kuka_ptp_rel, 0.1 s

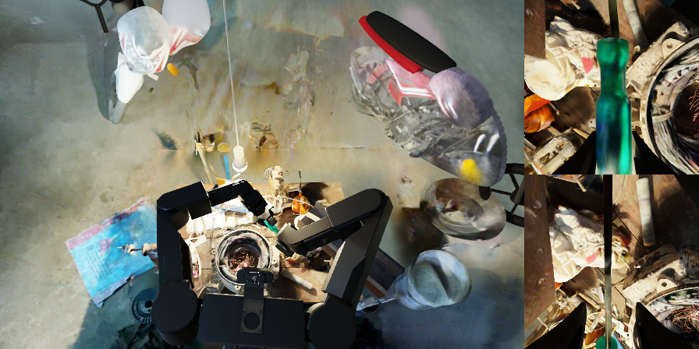R joints -100 24 123 -133 86 56 -66, 307 -128 303, 14 -21 -97, -78 58 -24, 39. L joints 78 -18 -87 79 41 -67 -27, 407 -25 284, -18 -43 -88, -72 67 -18, 26. Camera -107 -27 1446, 54 3 -84, 7 -100 1

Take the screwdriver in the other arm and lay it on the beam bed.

R: PTP_REL {A1 0.91, A2 0.44, A3 -0.33, A4 0.23, A5 2.52, A6 -0.14, A7 -1.51}
R: GRIP(40.1)
L: GRIP(0.0)
